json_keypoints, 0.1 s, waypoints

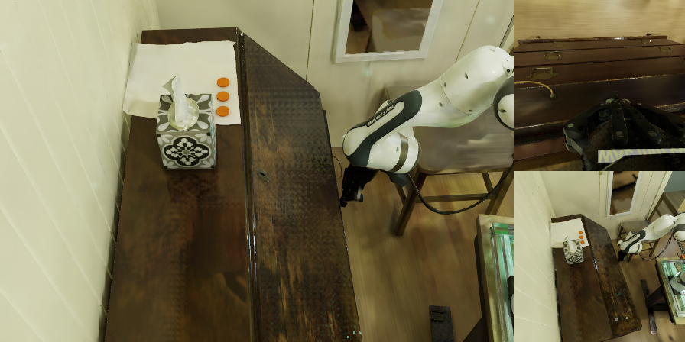R 477 -271 86, 27 23 -94, -22 96 17, 0. Camera 579 642 1374, 10 -61 -79, -99 -15 0
{"arm": {"points": [444.4, -298.1, 198.0, 479.2, -280.6, 84.1, 474.9, -261.3, 87.4]}}

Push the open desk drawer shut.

{"arm": {"points": [468.1, -294.9, 199.1, 503.8, -277.2, 85.5, 499.8, -257.9, 89.0]}}
